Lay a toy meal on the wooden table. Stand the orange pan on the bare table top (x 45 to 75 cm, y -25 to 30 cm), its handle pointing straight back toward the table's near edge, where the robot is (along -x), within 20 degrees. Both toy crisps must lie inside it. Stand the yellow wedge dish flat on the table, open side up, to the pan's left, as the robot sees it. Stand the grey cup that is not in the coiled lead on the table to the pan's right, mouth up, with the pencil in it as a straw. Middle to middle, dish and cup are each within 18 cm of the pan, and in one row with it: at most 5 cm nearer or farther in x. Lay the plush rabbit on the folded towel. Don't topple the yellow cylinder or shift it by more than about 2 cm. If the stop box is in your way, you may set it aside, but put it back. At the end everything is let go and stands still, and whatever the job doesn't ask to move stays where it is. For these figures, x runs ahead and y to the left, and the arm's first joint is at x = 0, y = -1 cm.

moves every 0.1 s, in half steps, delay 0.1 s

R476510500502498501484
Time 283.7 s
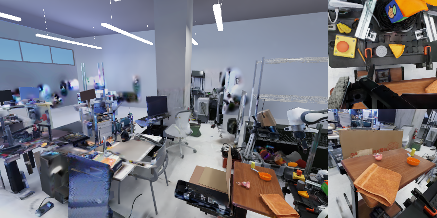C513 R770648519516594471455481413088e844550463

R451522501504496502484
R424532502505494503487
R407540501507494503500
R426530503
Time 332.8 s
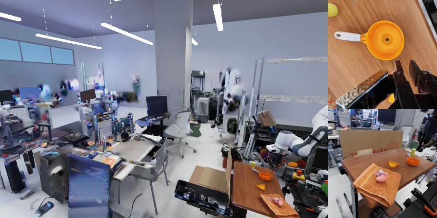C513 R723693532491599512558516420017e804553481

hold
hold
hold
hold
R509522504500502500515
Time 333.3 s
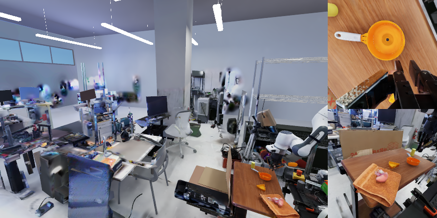C513 R723693532491599512558515420017e803553481

R515546511500502500515
R520570518500504500511
R521584525
R518566522
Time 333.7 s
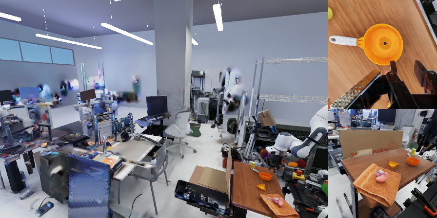C513 R725699533492599512557514419032e800554482

R512564517
R506554511
R500542509
R498536508
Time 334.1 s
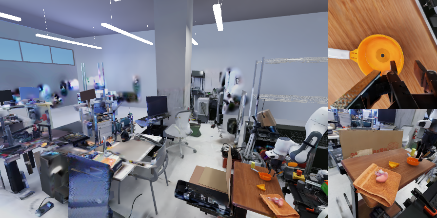C513 R727708535493599512557513419031e793558486

R495530506
R495526506
R495524506
R495522506
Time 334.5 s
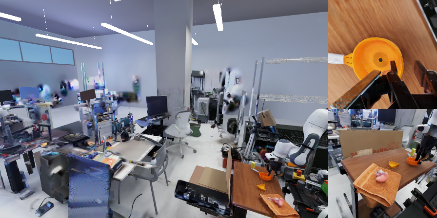C513 R728713535493599512557513419031e789560487

R495520506
R495518506
R495518506
R495518506
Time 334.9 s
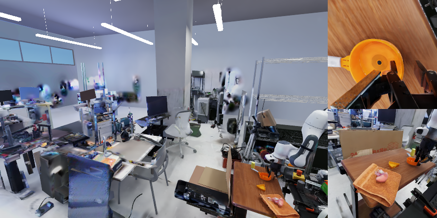C513 R728716535493599512557513419031e787562488

R495518506
R495514506
R495508506
R495504506
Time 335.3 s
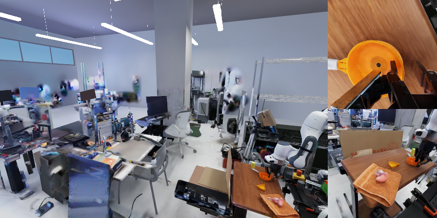C513 R728718535493599512557513419031e785563489

R496500505
R496498505
hold
hold
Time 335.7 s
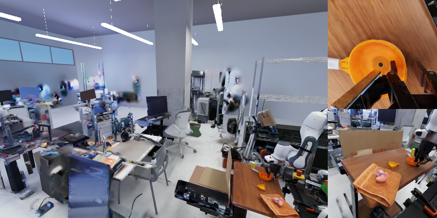C513 R727718536492599512557515419031e784564490

hold
R504500497
R504500495
R504500495
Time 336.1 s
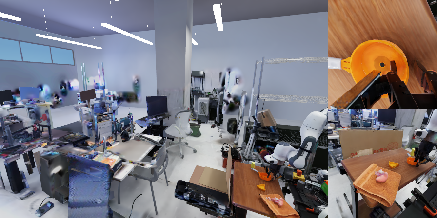C513 R727719536491599513557515419031e784564490

R504500497
hold
hold
hold
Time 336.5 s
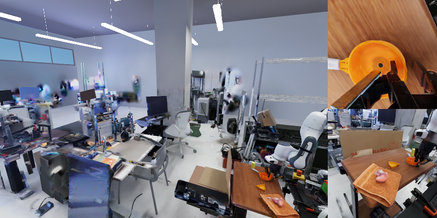C513 R727719536491599512557515419031e784564490

hold
R500498500500502500469
R500498500500502500468
R500498500500500500472
R498498499500500500483
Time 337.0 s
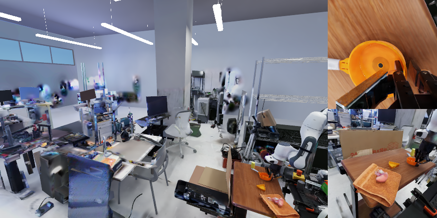C513 R727719536491599512557515419012e784564490

R498498499500500500493
R500498500500500500495
R498498499500500500495
R500498500500500500495
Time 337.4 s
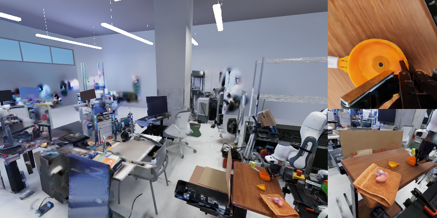C513 R727719536491599512557515419005e785564490

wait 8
R498470499
R498442499500502500495
R494420499501516498495
R495406497499528497495
R491420496499540497495
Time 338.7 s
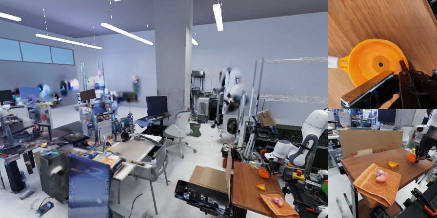C513 R725712537490599513553516417005e788561488

R486440496499548497495
R484466501500552496495
R481482507501554494495
R477494511501554494495
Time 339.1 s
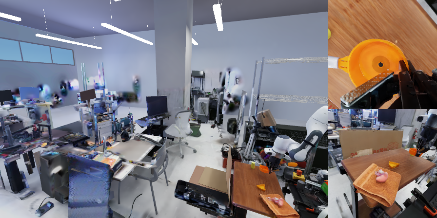C513 R723702536492599514532516407005e794557483

R475500515501554494495
R473508516501554494495
R471516520502554492495
R469520519502554492495
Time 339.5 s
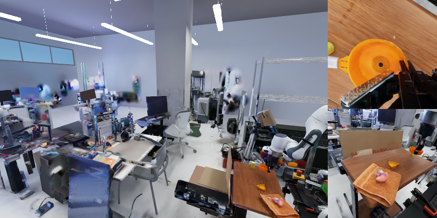C513 R720700536496599514506515401005e792557482

R469524519502556492495
R467524518501556494495
R467524518503556495495
R467522518503556493495
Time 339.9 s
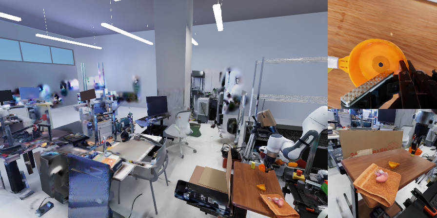C513 R716701537501599514480514403005e788559481

R467522518502556492495
R466522517502556492495
R465522519501556494495
R466522520503556493495
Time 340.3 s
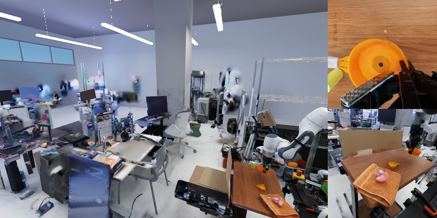C513 R712703537505599513454513412005e783562480

R467524518503556493495
R468524516502556492495
R468524516502554492495
R467522518502554492495
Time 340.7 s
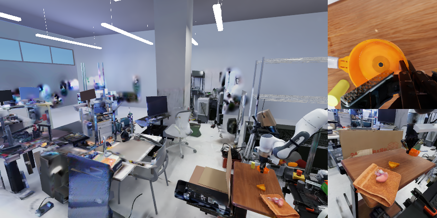C513 R708704538508599510432513428005e778565480

R467522518503556493495
R466522515503556493495
R467522513503556493495
R467524513502554492495
